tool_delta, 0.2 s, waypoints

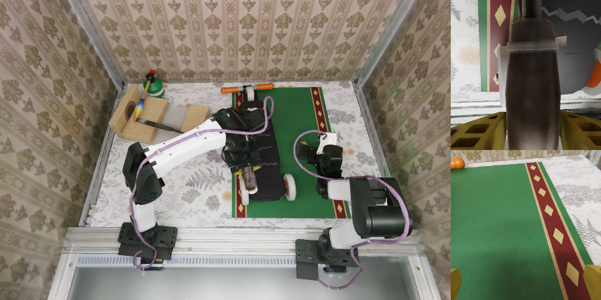R 329 856 495, 11 43 90, 99 1 -12, 93. L 49 757 353, 25 96 -9, 96 -23 18, 37. Camera 938, -3 87 49, 100 3 0

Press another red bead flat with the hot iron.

R500500500500500500500 L495513487490499504463
